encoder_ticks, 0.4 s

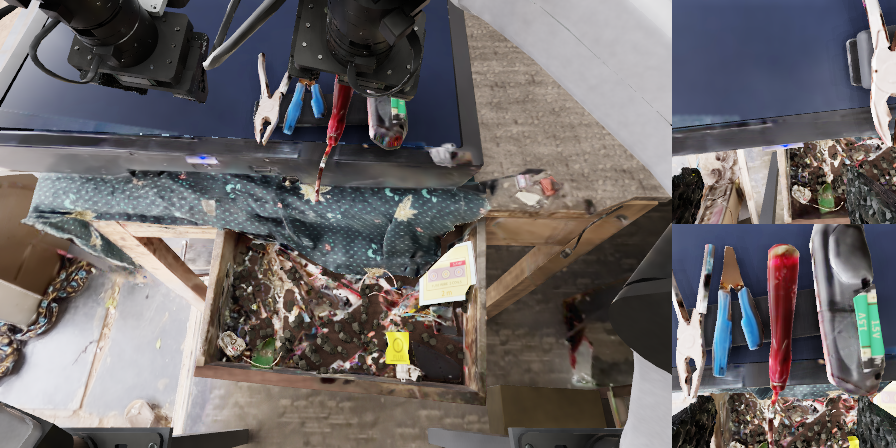R joints 44 123 136 -80 17 51, 375 -10 247, 46 5 -88, -14 -98 -13, 69. L joints -19 106 108 -75 -3 -8, 386 192 217, 29 -4 -96, -17 -98 -1, 70. Camera 49 5 557, 44 0 -90, 0 -100 0
2552,3446,3596,1133,2240,2624,69,1833,3250,3271,1195,2012,1951,70

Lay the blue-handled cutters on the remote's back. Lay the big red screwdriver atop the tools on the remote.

2556,3447,3576,1123,2254,2633,71,1833,3250,3271,1195,2012,1951,71
